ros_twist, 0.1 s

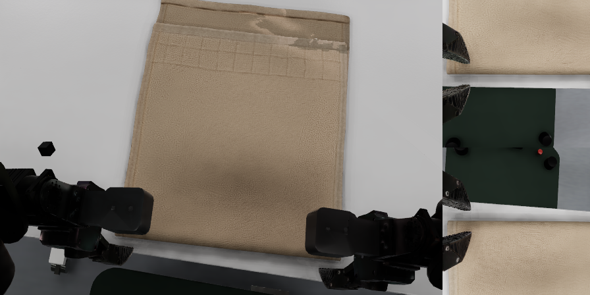R 257 -137 33, -2 34 -94, 100 7 0, 31. L 240 151 31, 2 -34 -94, -100 -7 0, 31. Camera 148 -2 841, 29 5 -95, 17 -99 0

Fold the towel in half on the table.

right_twist: {linear: {x: 0.005, y: 0.009, z: -0.006}, angular: {x: 0.00, y: 0.00, z: -0.06}}
right_gripper: {position: 0.000}
left_twist: {linear: {x: 0.003, y: -0.001, z: -0.004}, angular: {x: 0.00, y: 0.00, z: 0.00}}
left_gripper: {position: 0.000}
